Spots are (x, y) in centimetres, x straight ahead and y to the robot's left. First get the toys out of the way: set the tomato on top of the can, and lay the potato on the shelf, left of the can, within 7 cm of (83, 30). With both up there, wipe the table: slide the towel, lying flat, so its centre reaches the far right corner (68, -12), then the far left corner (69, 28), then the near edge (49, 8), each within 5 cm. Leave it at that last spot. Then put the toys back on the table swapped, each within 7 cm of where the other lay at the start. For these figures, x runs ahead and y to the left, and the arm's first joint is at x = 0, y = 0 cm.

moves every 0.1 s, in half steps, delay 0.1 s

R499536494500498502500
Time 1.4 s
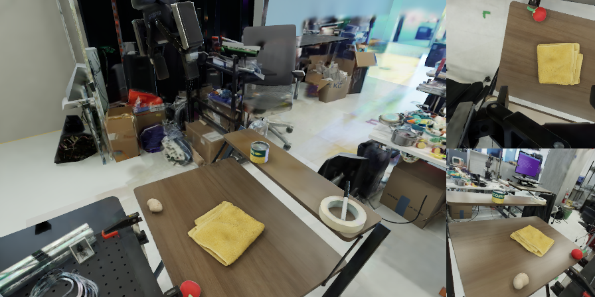C532 R480538358519597488434522572089e369469297

R499572488498496504500
R500616480499492506500
R503644474499488508500
R503658470497486510492
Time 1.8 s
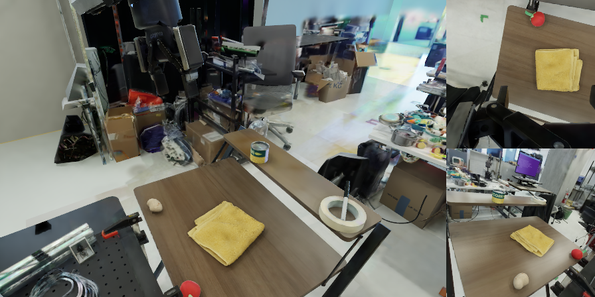C532 R479551356516598487432520570089e371468298

R505662467497484512492
R505660467497482512495
R507658467497480512500
R507658467495478513500
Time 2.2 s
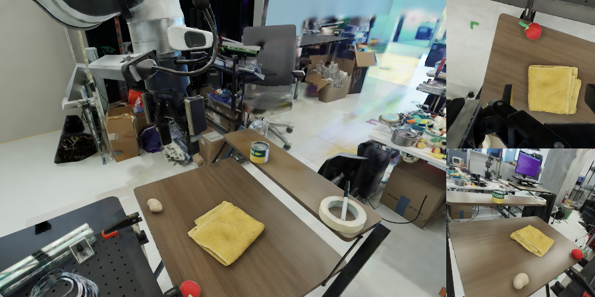C532 R479575351508599487426515566081e379467301

R507658467495478513500
R509658469495478515500
R509658469495478515500
R511660469497478514500
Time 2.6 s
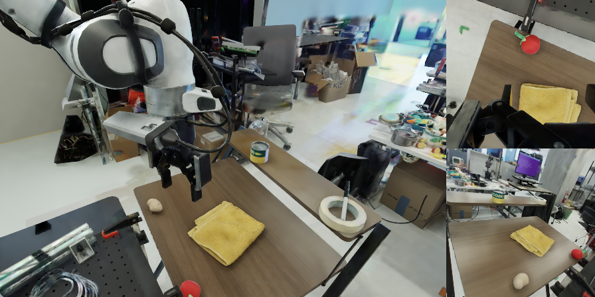C532 R478599347501599485419510558081e392468308

R511662469497480514500
R511662469497480512500
R511664469497480512500
R513658470497482510500
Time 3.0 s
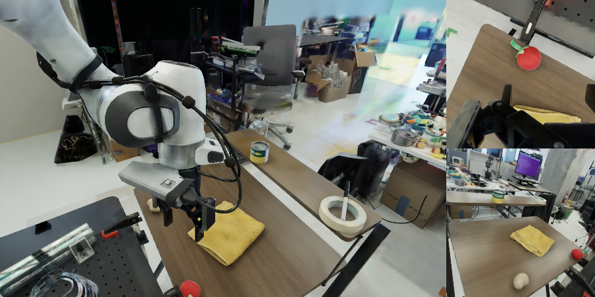C532 R477623342494598483414504551081e409473316

R517652474497484510500
R520626480499488506500
R523604486498490504500
R523564492500492500500
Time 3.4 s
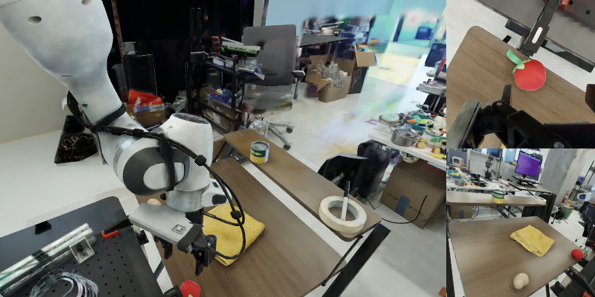C532 R476643338490598481412500547081e423482323

R522532496500494498500
R520510500502494498500
R518498500502494496500
R516496498502496496500
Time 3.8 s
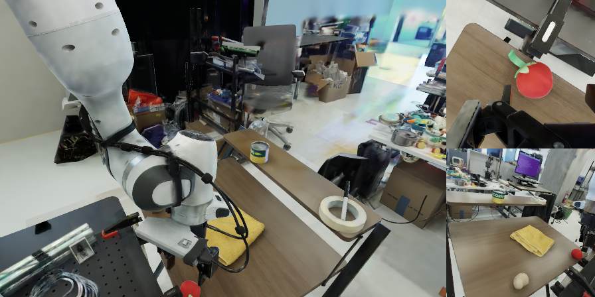C532 R477647338489597480411499546081e429486325

R512496499
R510496497
R506498497
R504498500
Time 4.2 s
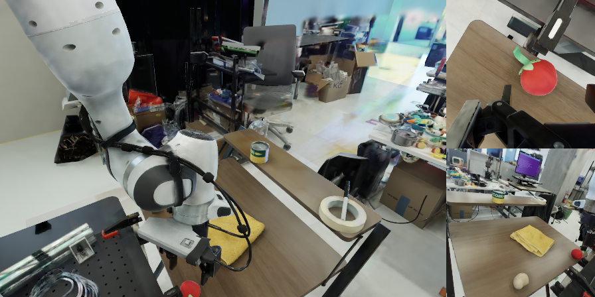C532 R479647338491598480410500545081e429486325

hold
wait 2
R500526496
R499556494
R497576490
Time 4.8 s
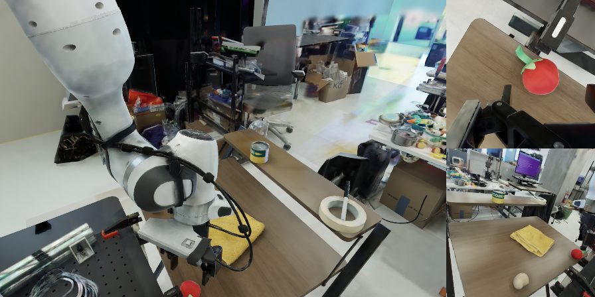C532 R479648338492598481410501544081e430487326

R495588488
R497580490
R499566492
R502542498
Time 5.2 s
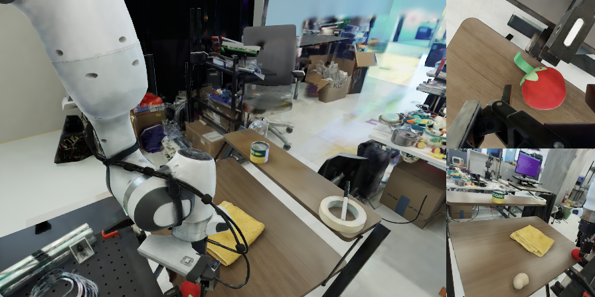C532 R478659335491598481410500543081e435493328

R504524500
R504512502
R504508504
R502506502500502500460
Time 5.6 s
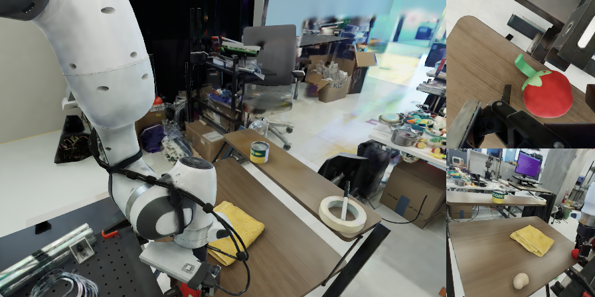C532 R478661335491598481410500543081e438495329

R500508502500502500460
R498508500498504500460
R498506502500504500460
R498504502500502500460
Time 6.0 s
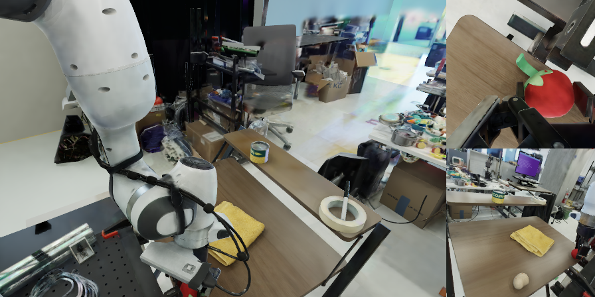C532 R478662335491598481410500543047e438496329

R500502502500502500460
R500500502500502500460
R500500502500500500460
R498500502500500500460
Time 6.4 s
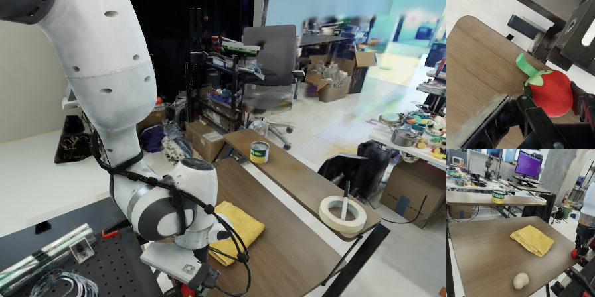C532 R479662335491598481410500544042e438496329

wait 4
R505470512
R514438523
R529410551502500500490
R538386572504502500490
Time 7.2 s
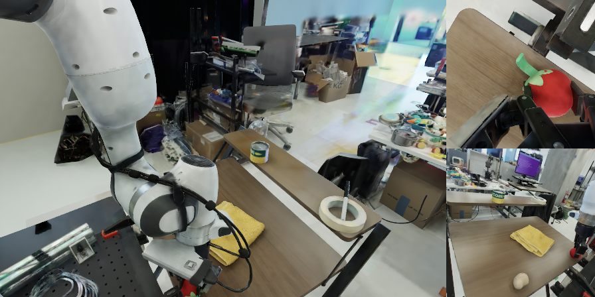C532 R481659339492598482410501543042e436494329

R542378590506502499490
R540380598506502501490
R539388603506502501490
R541398604508502501490
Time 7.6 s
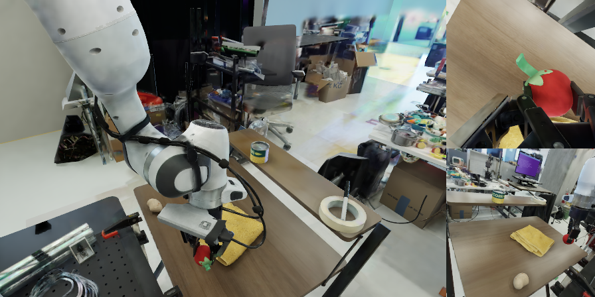C532 R490643355495599485410502543042e431488328

R541404606508502501490
R542410608508502501490
R542412612510502501490
R540416616510502501490
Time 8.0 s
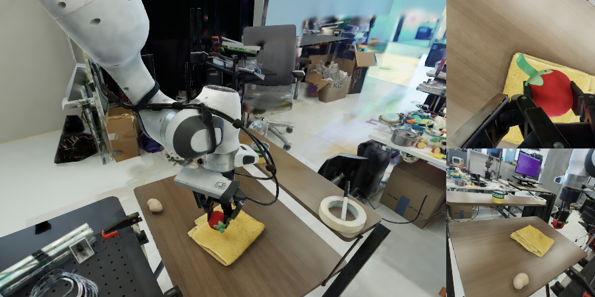C532 R499631371499600491410503543042e428486328

R541418618510502501490
R541422620510502501490
R543428624510500503490
R546436628510500503490
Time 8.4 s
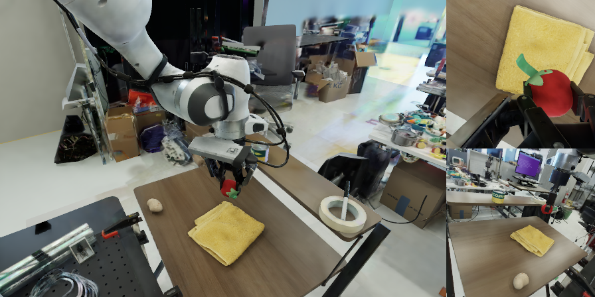C532 R506618389502600497410503544042e427487331

R550442630510500503490
R550446633510502503490
R552452635510502503490
R553454639511500505490
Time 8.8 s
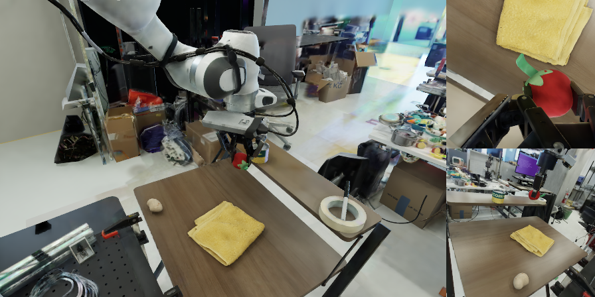C532 R515608407506600503410504544042e430492336

R553460641511500505490
R555466645509500505490
R553484641509500505490
R553498639507500505490
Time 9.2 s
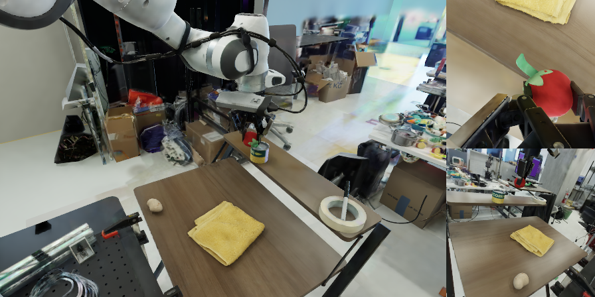C532 R524602426507599507411503545042e435502343

R538524611507498505490
R527544582505498506490
R511538551503498506490
R503522530
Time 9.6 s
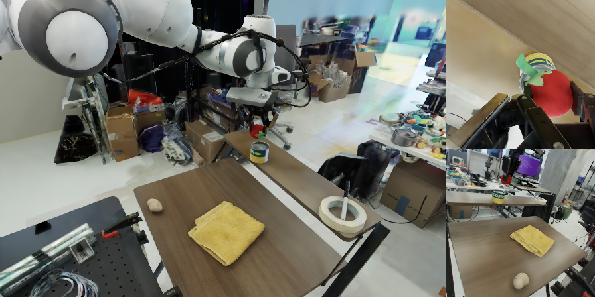C532 R530607438507599510411502545042e440515350

R496502519
R490490515
R483488512
R481490512499496506490
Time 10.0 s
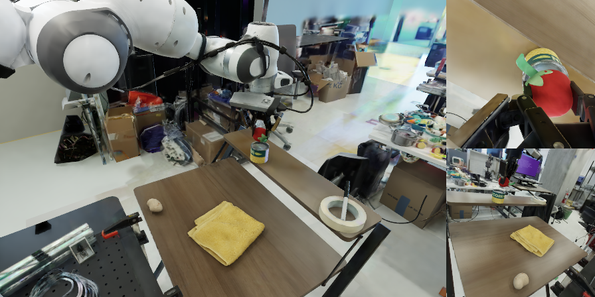C532 R531608440507599510411502545042e441520351

R483494510
R489498507
R496502500
R502504498
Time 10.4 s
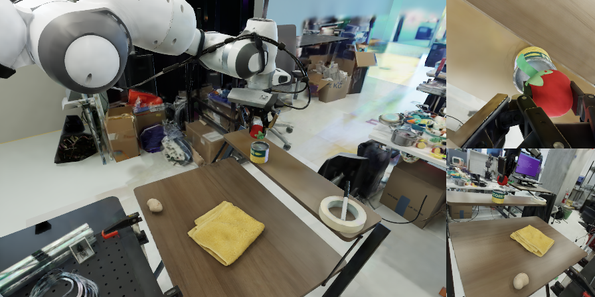C532 R529607441505599510411500545042e441520352

R504502496
R504500496
hold
hold
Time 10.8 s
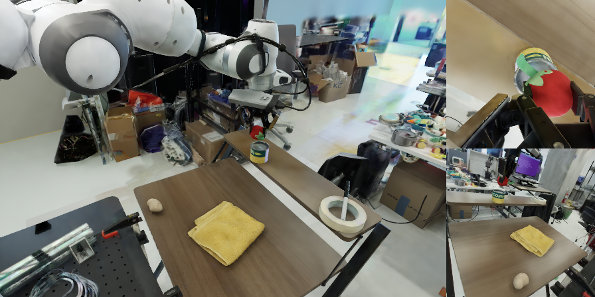C532 R529607441505599510410500544042e441520352

hold
hold
R507510507
R518520516
R520530518
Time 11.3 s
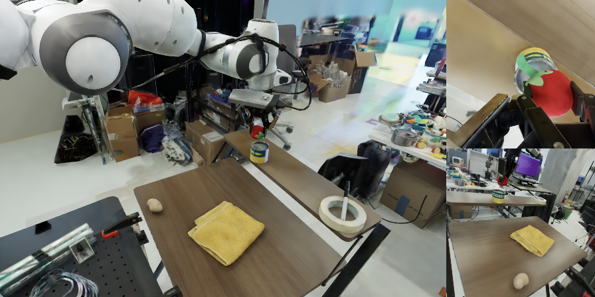C532 R530607441504599510410500544042e441522353

R522538518
R517540512
R513534509
R511524505
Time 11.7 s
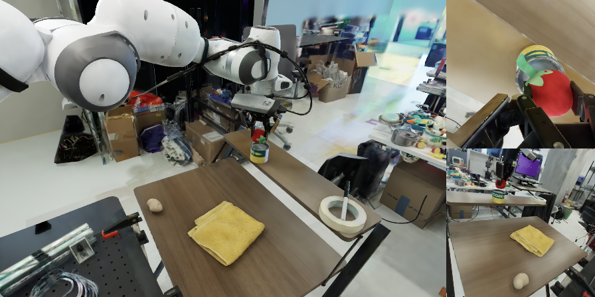C532 R531613443504599510410499543042e442528355

R509518505
R508510503
R508506503
R508502501
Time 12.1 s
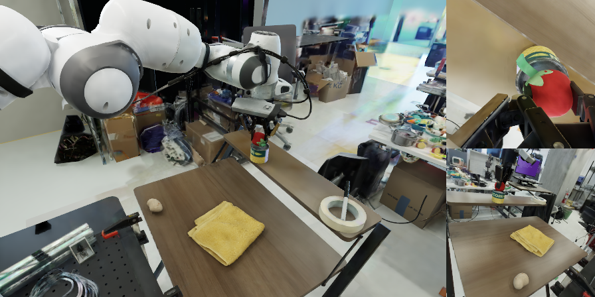C532 R531615443504599510410499543042e442531355

R506502501
R506502499
R504502500
R504502500502502498533
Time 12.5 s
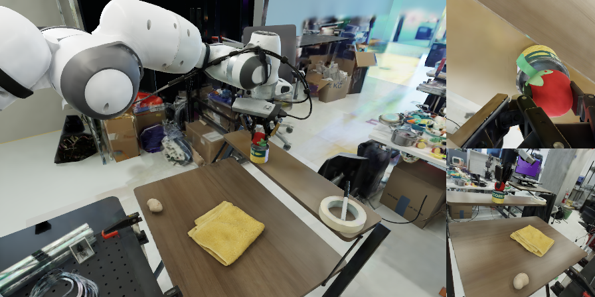C532 R532615443504599510410499544042e442531355

R504502502502502498533
R504502502502502498533
R504502502502502498524
R504502502502502498514
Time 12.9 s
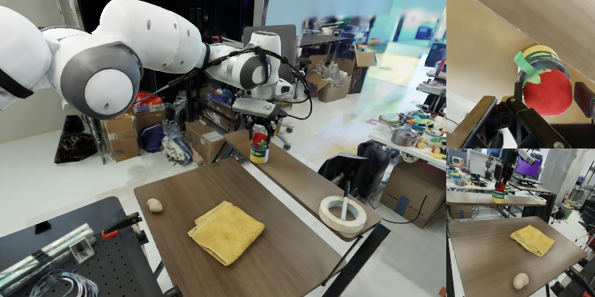C532 R532615443504599510410500544070e442531355

hold
hold
hold
R498500496
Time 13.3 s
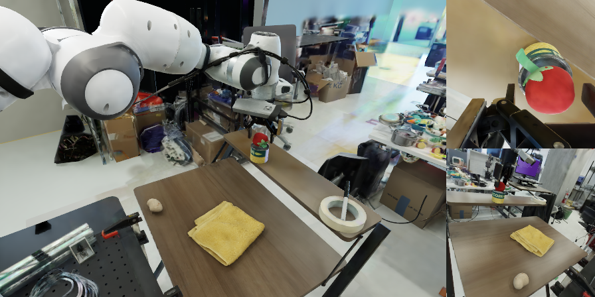C532 R533615444505599511410500544075e442531355

R498500496
R498498496
R498496496
R498496498
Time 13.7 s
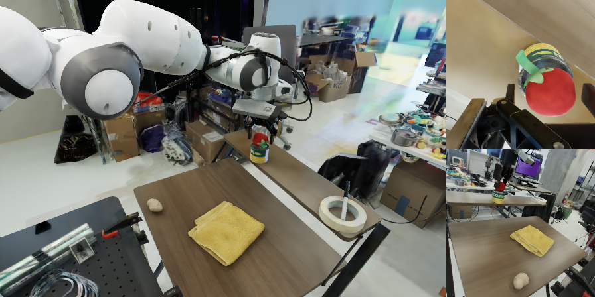C532 R533616444505599511410500544075e442531355

R498494498
R498494498
R498494498
R496496498
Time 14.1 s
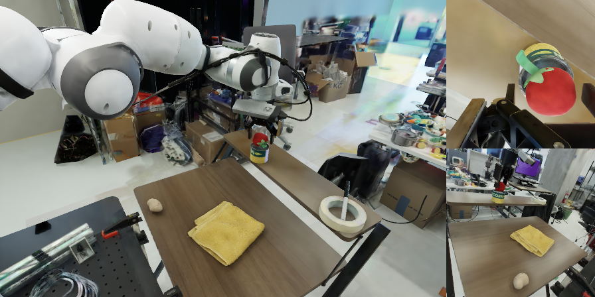C532 R533615444505599511410500544075e442531355

R496498498
hold
hold
hold
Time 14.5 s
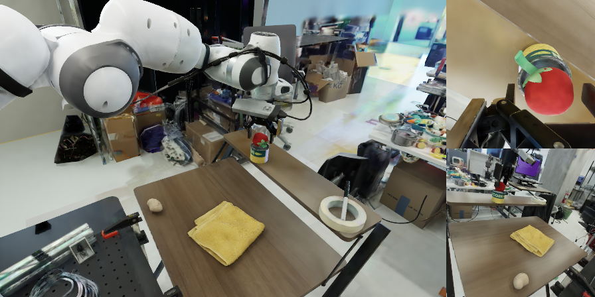C532 R532615443505599511410500544075e442530355

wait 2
R500482498
R500464496
R497430492
R493404487498498500500
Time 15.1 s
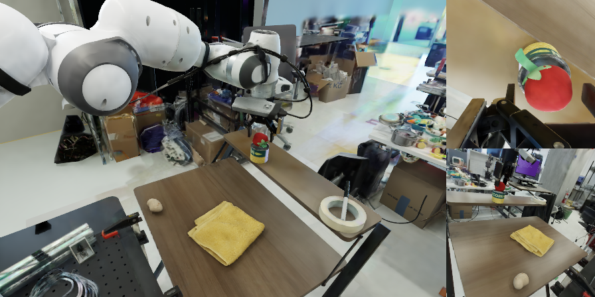C532 R533611444506599511410501544075e442527354

R463400472498490502500
R433406457498482504500
R393446441501472506500
R370484431502462504500
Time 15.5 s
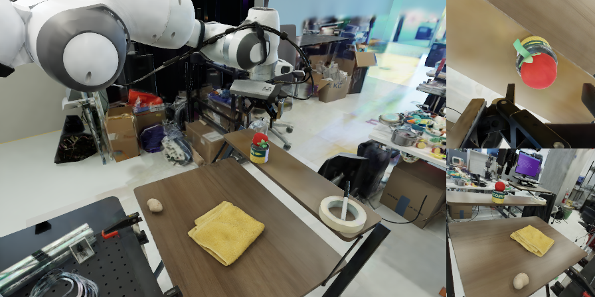C532 R529596442507599513409501541075e438514350

R347530422503456506500
R319588404497450510500
R300640394494446515500
R296666391494444517500
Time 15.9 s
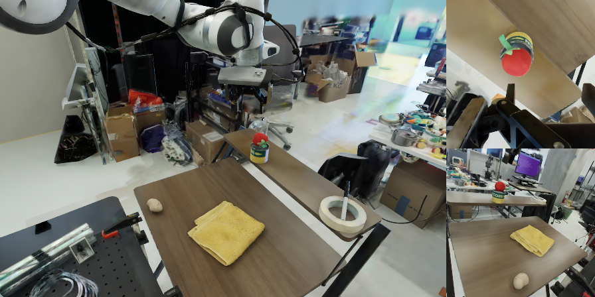C532 R515590438508598520402503521075e432497341

R306660396497444514500
R334626411503444510500
R368582433510446503500
R388556447514448501500
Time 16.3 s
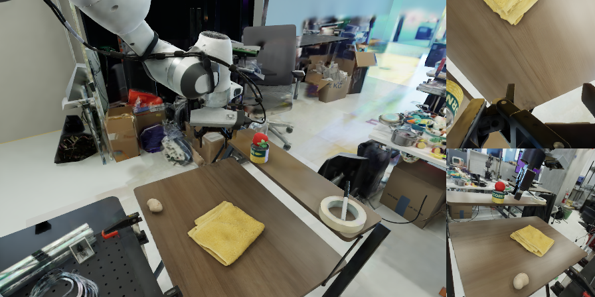C532 R486616424495598518400496493075e428489334

R397552457514448499500
R402556462516448498500
R404564468516448500500
R407568472516450500500
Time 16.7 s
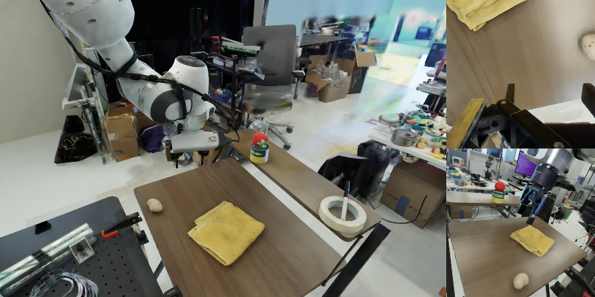C532 R468627416489597520406496467075e427487331

R411574477516454500500
R412580485516456500500
R419584492516462500500
R428586500516466500500
